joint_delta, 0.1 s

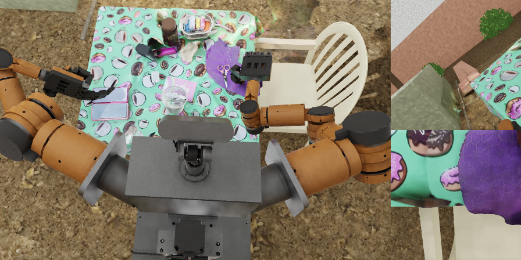R joints 137 -88 8 62 -28 -91 -83, 527 -222 22, -7 -1 -100, -71 71 5, 93, tips -96 -65 156, -132 -158 148, -108 -179 149, -37 -90 42, -19 -109 35. L joints -70 -55 -154 95 -110 -125 -16, 431 509 146, 94 0 -35, 1 -100 3, 151, tips -94 46 167, -183 207 115, -160 232 111, -37 91 42, -19 109 34. Camera -300 -7 1375, 37 1 -93, 6 -100 1

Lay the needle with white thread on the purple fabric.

R500522500529485509492494i503503501m504505501r500500499l500500500 Li500500500m501500501r500500500
